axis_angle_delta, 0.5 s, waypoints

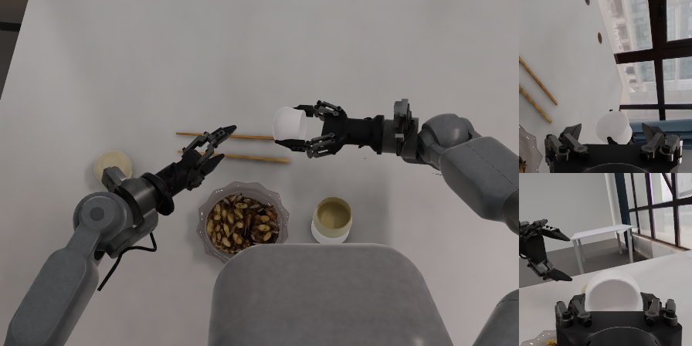R 598 -43 183, 19 96 -19, 96 -22 -17, 75. L 545 61 223, 68 -66 -32, 17 -28 94, 89. Camera -45 6 1373, 42 0 -91, -1 -100 0

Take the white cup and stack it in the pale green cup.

right position: -6.5 -5.4 -0.2; rotation: -0.98 -0.01 0.20 34.6; gripper: 3.4
left position: -2.5 11.0 -4.3; rotation: 0.99 -0.10 -0.11 29.9; gripper: 8.9
